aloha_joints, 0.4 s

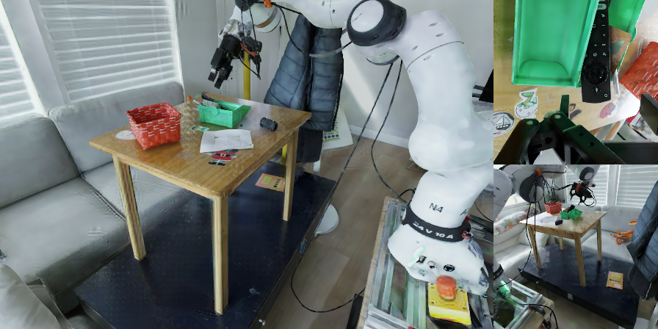R joints -42 45 37 -57 12 96 -27, 735 -114 119, 13 60 -79, -27 79 55, 72. Camera 142 670 369, 43 -74 -52, -86 -51 0
[-0.727, 0.794, 0.651, -1.000, 0.206, 1.684, -0.476, 0.82]

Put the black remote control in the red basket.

[-0.722, 0.810, 0.657, -0.982, 0.211, 1.714, -0.506, 0.82]
